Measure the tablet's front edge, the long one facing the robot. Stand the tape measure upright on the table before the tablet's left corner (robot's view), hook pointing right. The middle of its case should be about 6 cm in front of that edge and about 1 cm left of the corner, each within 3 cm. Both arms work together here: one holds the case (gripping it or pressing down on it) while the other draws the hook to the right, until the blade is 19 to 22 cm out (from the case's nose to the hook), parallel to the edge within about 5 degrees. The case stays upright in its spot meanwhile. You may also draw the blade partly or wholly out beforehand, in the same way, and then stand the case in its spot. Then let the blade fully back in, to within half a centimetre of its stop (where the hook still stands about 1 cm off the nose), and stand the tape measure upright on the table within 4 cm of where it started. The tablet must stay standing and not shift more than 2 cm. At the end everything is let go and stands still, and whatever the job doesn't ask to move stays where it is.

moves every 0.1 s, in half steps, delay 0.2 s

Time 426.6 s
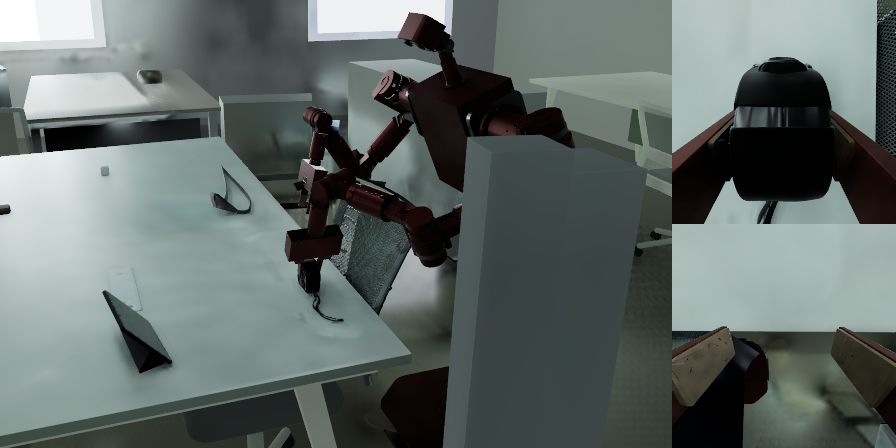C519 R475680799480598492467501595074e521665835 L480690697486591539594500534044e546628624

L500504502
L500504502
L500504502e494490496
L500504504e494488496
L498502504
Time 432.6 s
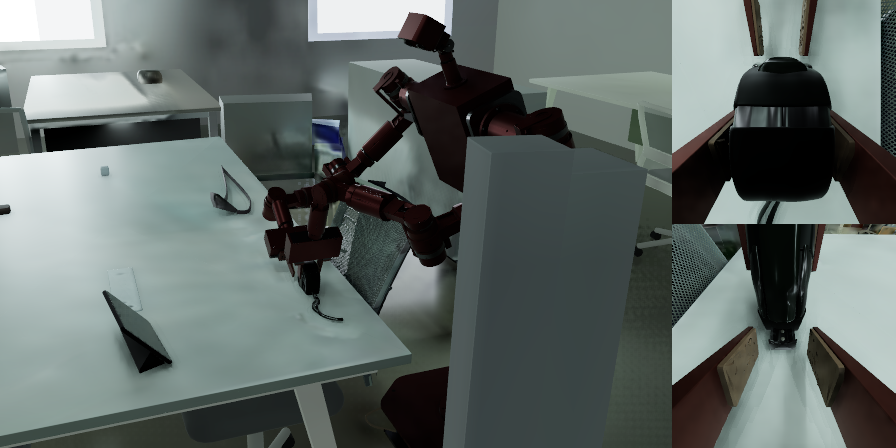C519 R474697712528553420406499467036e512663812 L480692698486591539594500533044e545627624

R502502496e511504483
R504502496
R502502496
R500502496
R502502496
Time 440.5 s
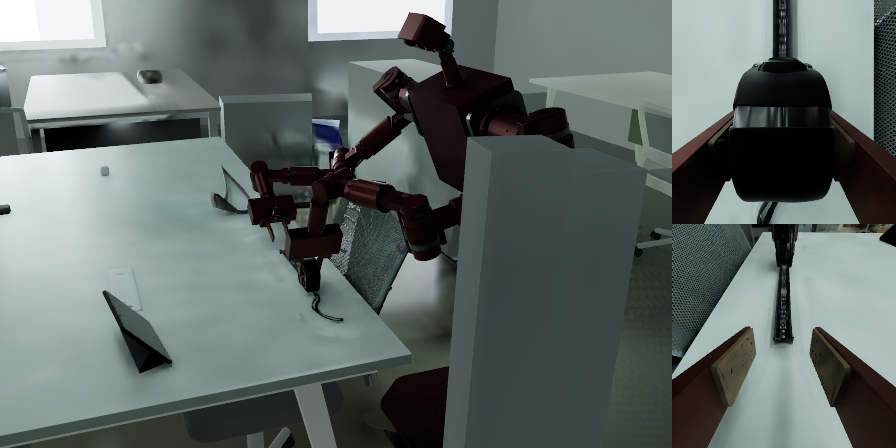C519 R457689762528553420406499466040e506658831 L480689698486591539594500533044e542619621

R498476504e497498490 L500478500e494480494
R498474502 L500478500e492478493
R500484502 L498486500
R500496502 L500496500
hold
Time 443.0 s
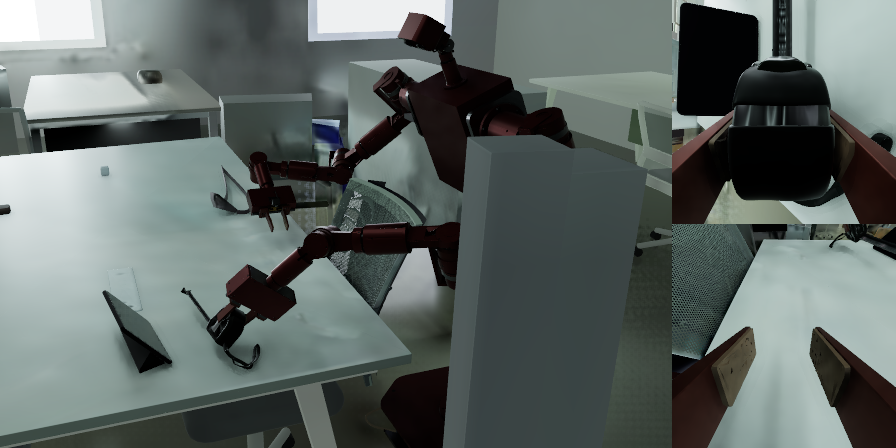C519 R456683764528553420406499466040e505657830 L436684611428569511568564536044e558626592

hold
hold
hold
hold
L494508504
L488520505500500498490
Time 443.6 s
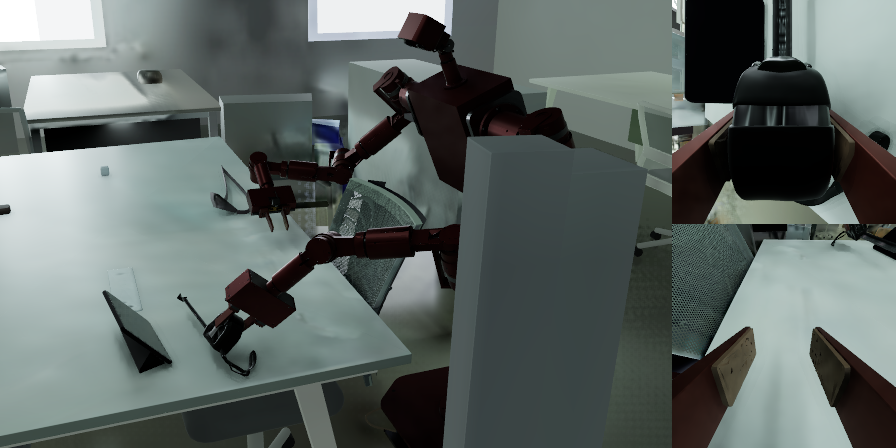C519 R456683764528553420406499466040e505657830 L436684607427568509566566535044e559627591

L490514505
L490512505500498498490
L490516505
L494512506
L498508502
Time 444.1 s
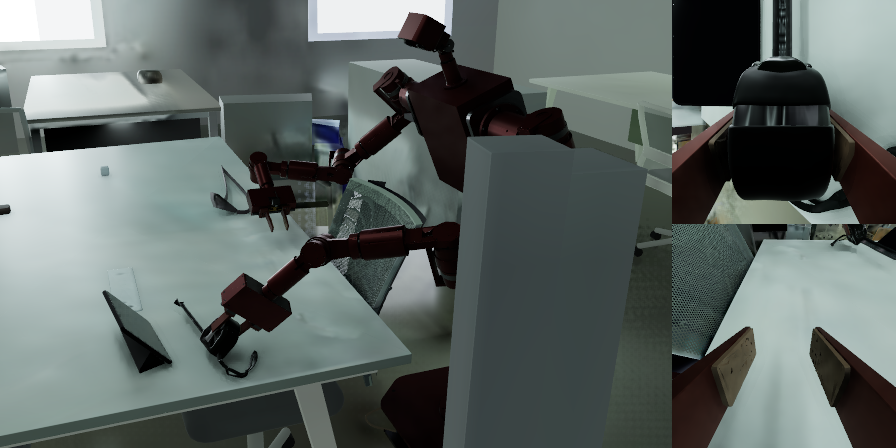C519 R456683764528553420406499466040e505657830 L433688608428569508567566535044e557627595

L498506500
L500506500
L500506502
L500506500
L500504500
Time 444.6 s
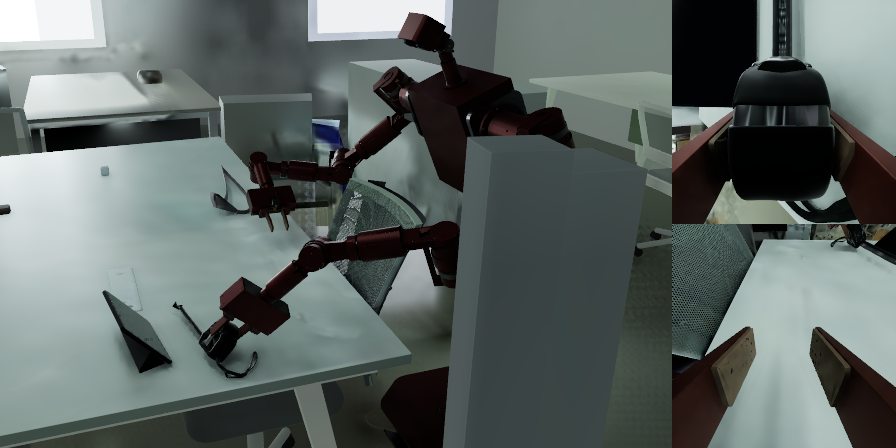C519 R456683764528553420406499466040e505657830 L432690608428569508567565536044e556627597

L500504500502500500514
hold
L496498500500500498495
L492494495500500498490
L488492495
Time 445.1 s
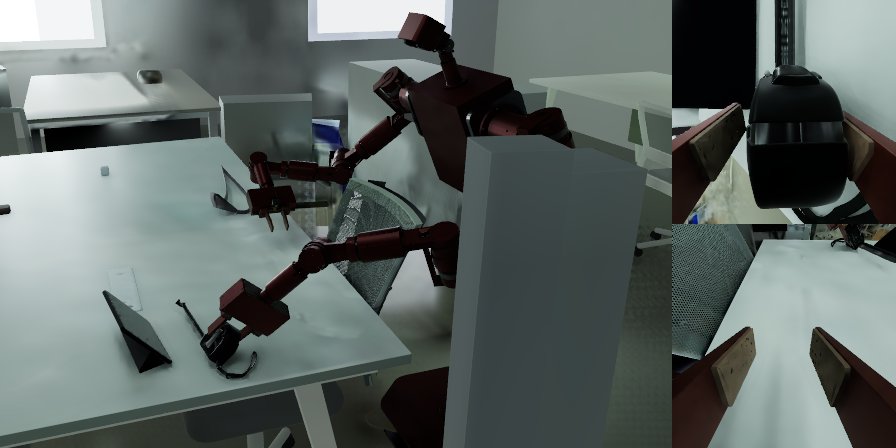C519 R456683764528553420406499466040e505657830 L432690609428569509567565536054e555627598

L489496493500500500504
L494498498
L494496498500500500506
L492496495500500500505
L492496495
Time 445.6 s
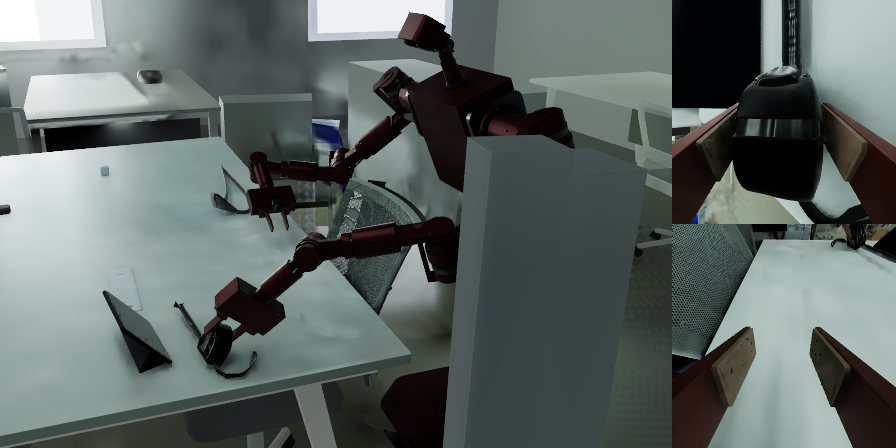C519 R456683764528553420406499466040e505657830 L430689607428569509567565535054e553625600

L494498498
L496500498500500500506
L494500498500500500506
L494500498
L494498500
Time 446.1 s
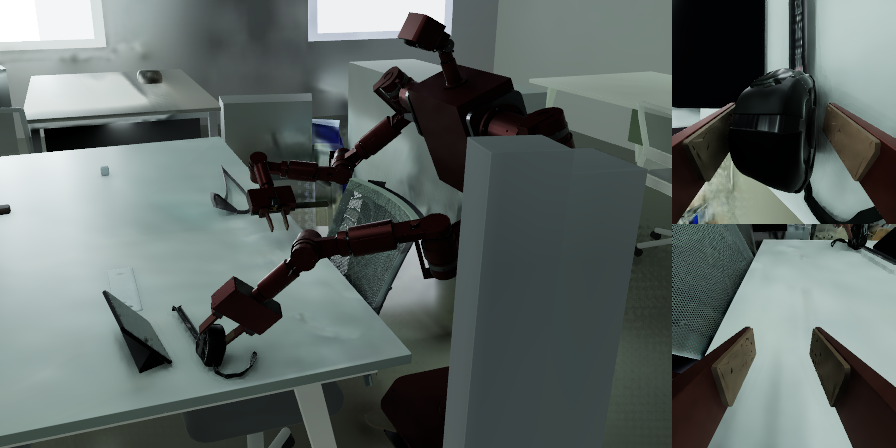C519 R456683764528553420406499466040e505657830 L428688606428569509567565535062e551624602

hold
L498500498500500500505
L496502498500500500505
L496502498
L496500500
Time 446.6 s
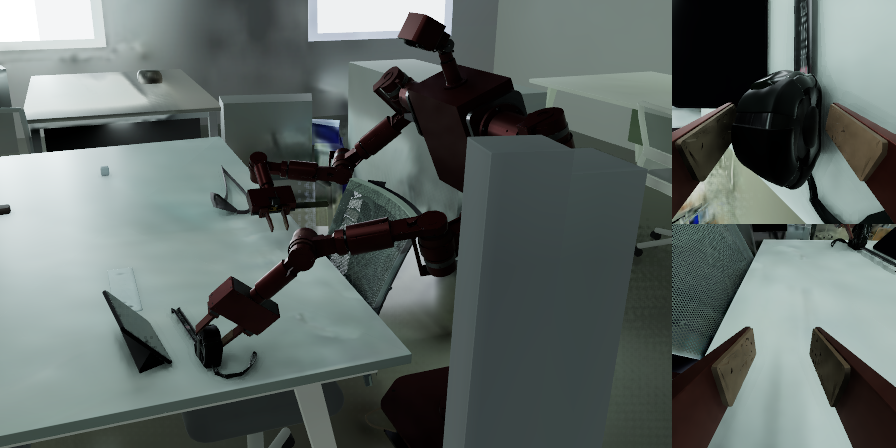C519 R456683764528553420406499466040e505657830 L427688606428569509567566535067e550624604

L496500498
hold
L498500500500500500506
L496502498500500500506
L496502498
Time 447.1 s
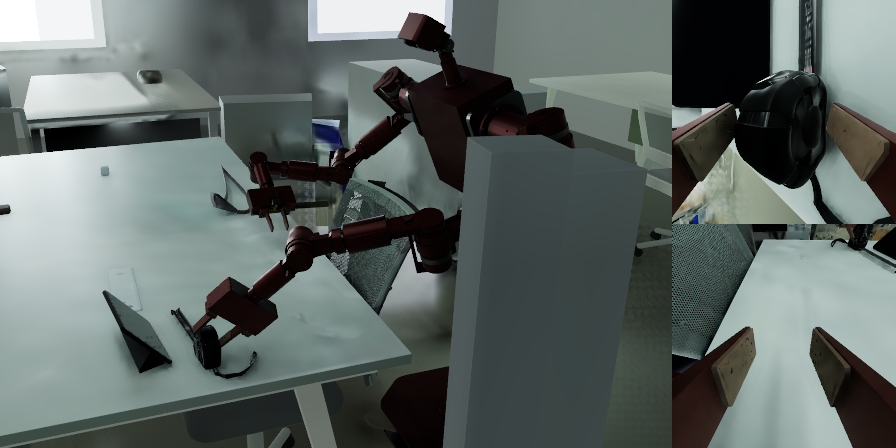C519 R456683764528553420406499466040e505657830 L426688605428568509567566535070e548623607

L496502502
L496502500
L498500500
hold
hold
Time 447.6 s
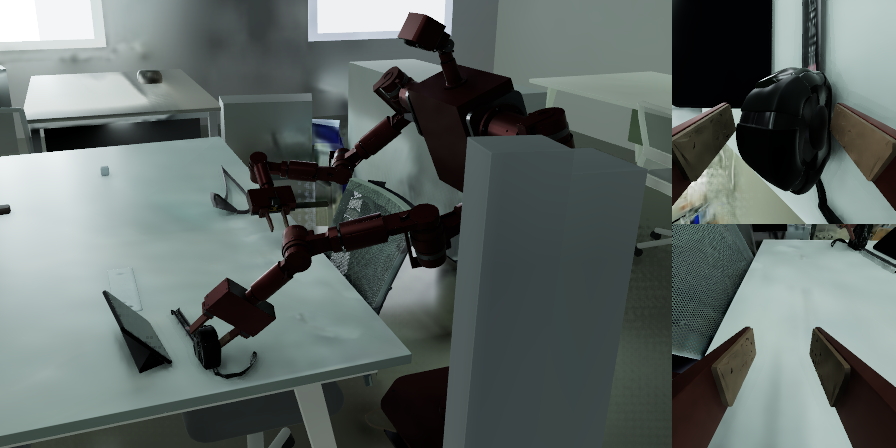C519 R456683764528553420406499466040e505657830 L424688605427568509566566535073e546622610

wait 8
L509504507
L519508512
L520510502
L518500503498500500489
L521492510500500500489
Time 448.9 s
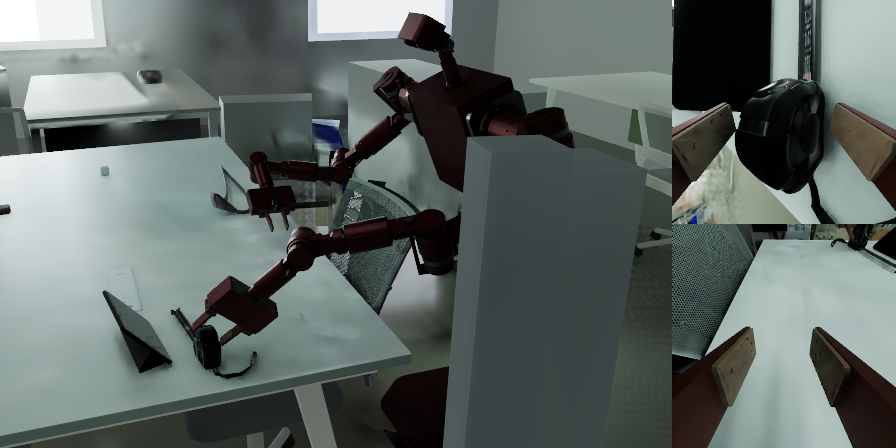C519 R456683764528553420406499466040e505657830 L426687607427568509566566536073e549624605

L518494505498502500495
L519498508498502498490
L523496508500500498491
L519498508
L519504508500500500492
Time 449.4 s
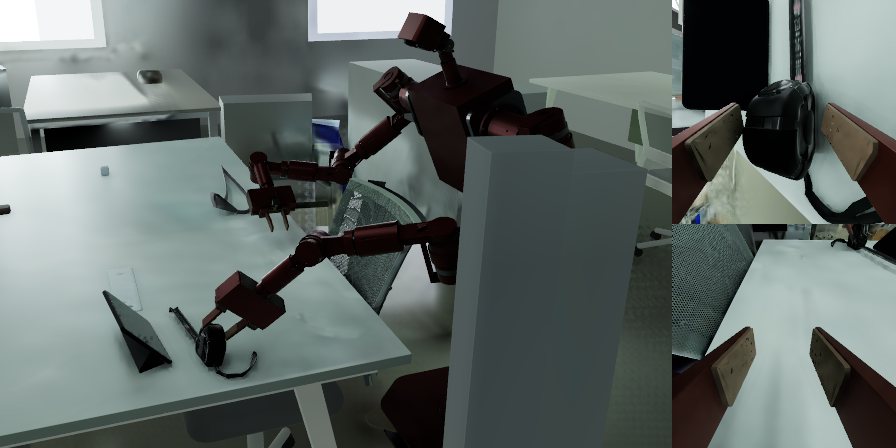C519 R456683764528553420406499466040e505657830 L430685608427567509566567535059e555625597

L523504512500500500492
L521506510498500500494
L519508508500500498495
L514508505
L508506503
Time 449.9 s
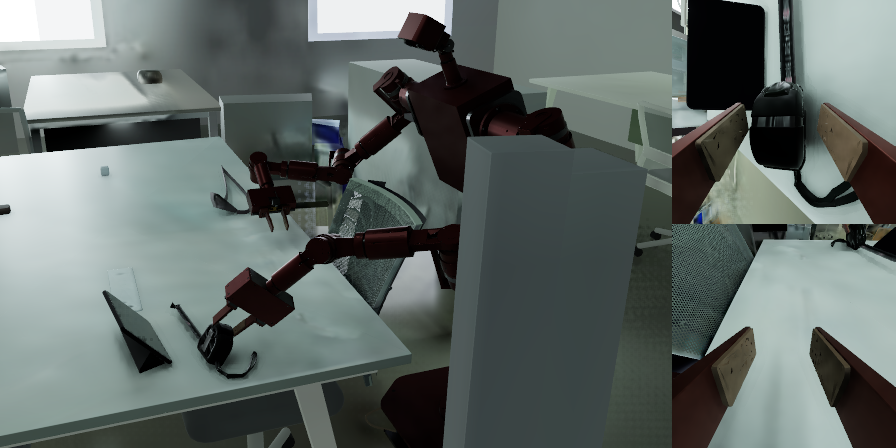C519 R456683764528553420406499466040e505657830 L435684610426567509565567535053e559627592

L504506502500498500507
L502506500
L500510500500500498514
L500512500
L496516498500500498493
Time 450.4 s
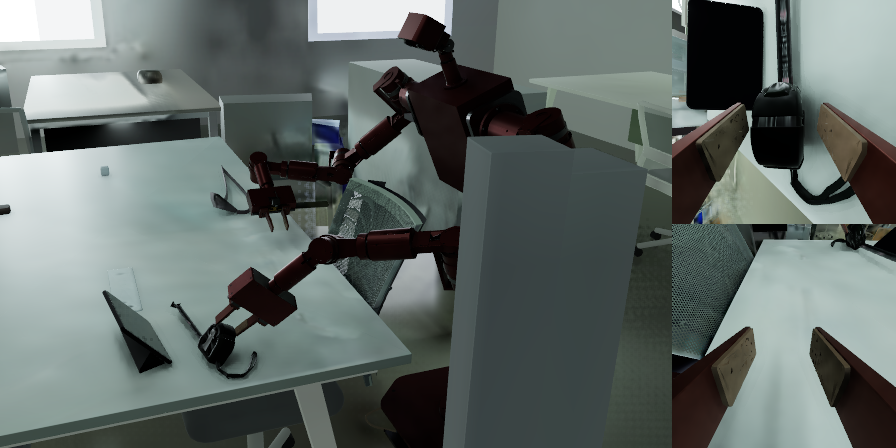C519 R456683764528553420406499466040e505657830 L436685611426567509565568535058e560628592

L490514495500500500490
L483512493500500500495
L481510490
L486504495
L490500497502500500490
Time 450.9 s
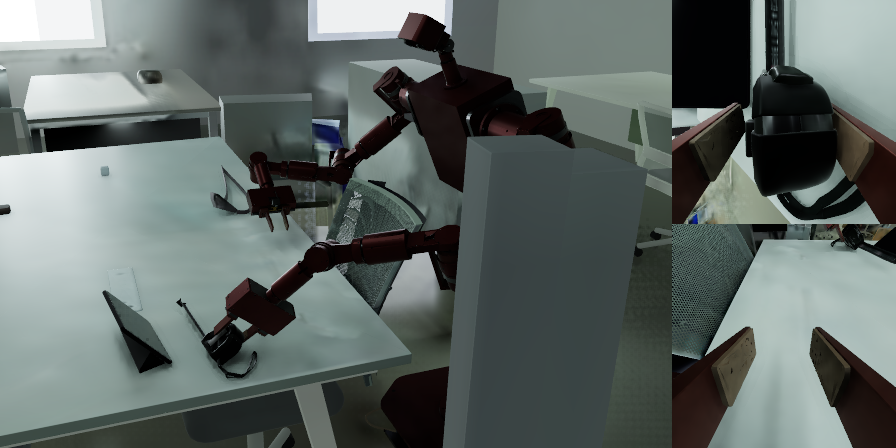C519 R456683764528553420406499466040e505657830 L435691610428569509567565535057e558628595

L490498495500500500490
L494496498500500500480
L498496500500500500482
L500498502500500500487
L500500500500500500487
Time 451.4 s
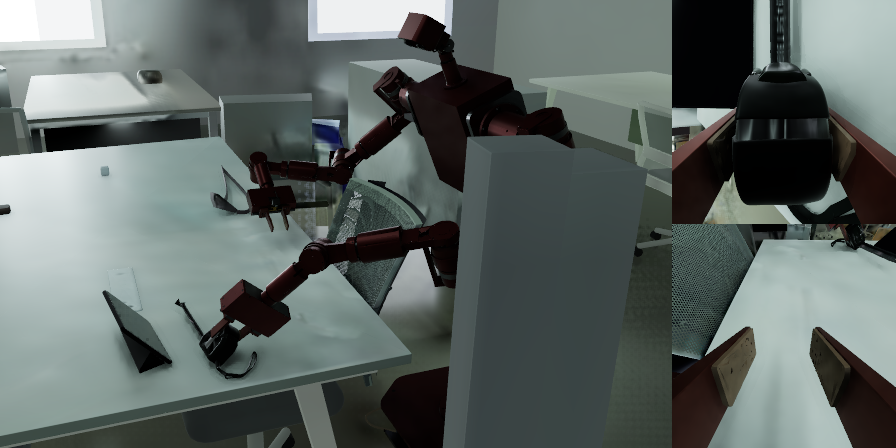C519 R456683764528553420406499466040e505657830 L433691609428569509567565536045e555627597

L502490502500500500487
L506478504
L504484502
L504482500
L508476503
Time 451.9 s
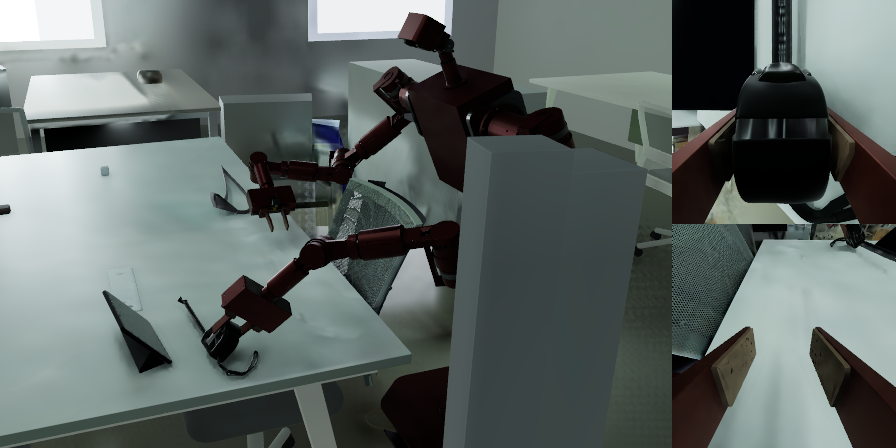C519 R456683764528553420406499466040e505657830 L433689610429569509568565535044e556626596

L506478500
L506480502
L506478502
L502486500
hold
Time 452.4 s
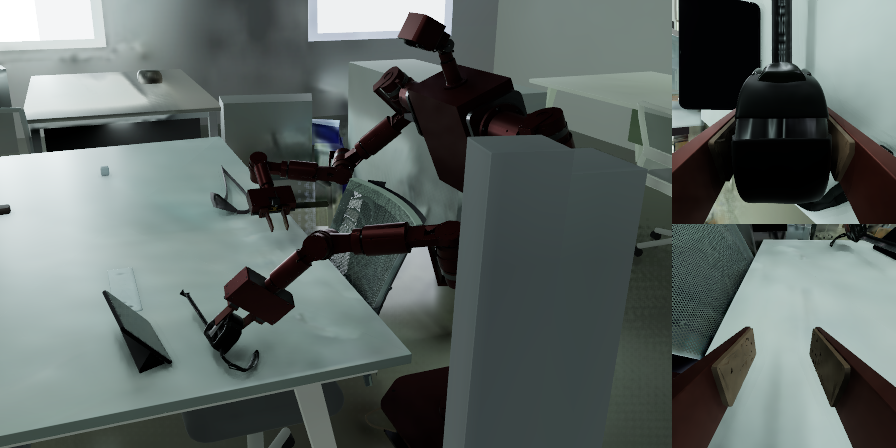C519 R456683764528553420406499466040e505657830 L435684611429570509568565535044e558625592

hold
hold
hold
hold
hold
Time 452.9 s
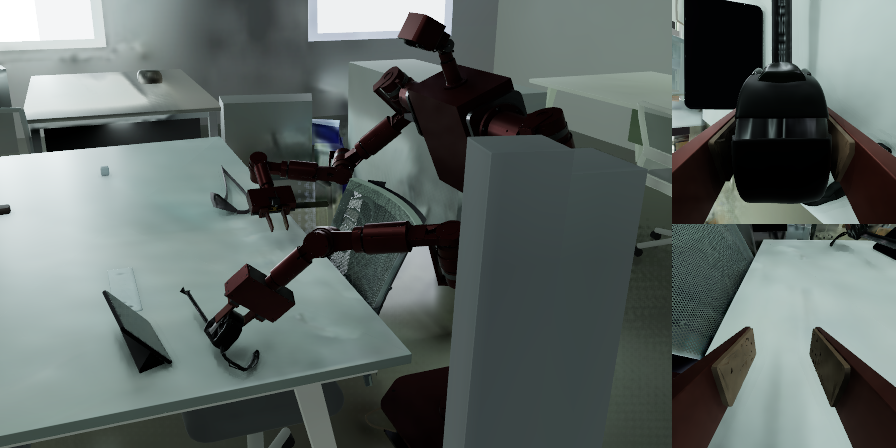C519 R456683764528553420406499466040e505657830 L435683610429569509568565535044e558625592

hold
hold
hold
L500502526504500498490e496498506
L507504593515504489490e478490524
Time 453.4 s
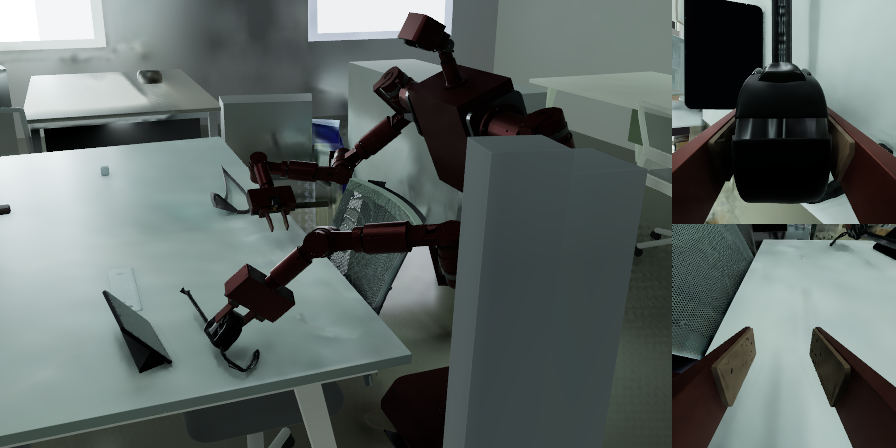C519 R456683764528553420406499466040e505657830 L435683610429569509568565535044e557624592

L522508672524508476490e456480549
L548508736531510462490e442468572
L581508767528514452490e437460587
L616504764522518448490e440454596
L642502734512518447490e453452593
